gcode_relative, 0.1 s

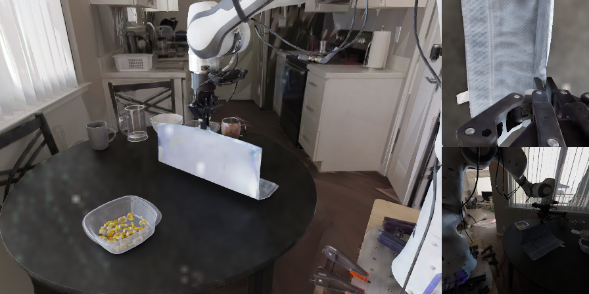R 638 -82 218, 0 0 -100, 5 100 0, 9. Camera 133 583 514, 51 -76 -41, -83 -56 0

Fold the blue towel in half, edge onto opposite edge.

G91 G1 X-0.6 Y-13.6 Z-2.6 A0.0 B0.0 C0.0 S0.0
